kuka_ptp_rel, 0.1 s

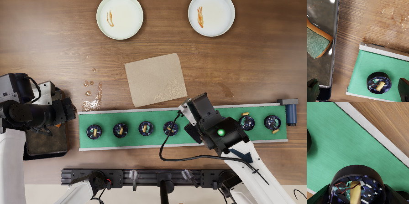R joints 29 88 56 -58 0 -14, 220 -126 77, 1 0 -100, 68 -73 1, 56. L joints 18 91 72 -73 -1 1, 256 333 138, -1 0 -100, 31 -95 0, 82. Camera 288 32 749, 1 0 -100, 0 -100 0

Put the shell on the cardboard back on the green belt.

R: PTP_REL {A1 0.14, A2 1.18, A3 -1.86, A4 2.66, A5 0.03, A6 0.11}
R: GRIP(45.1)
L: GRIP(82.9)
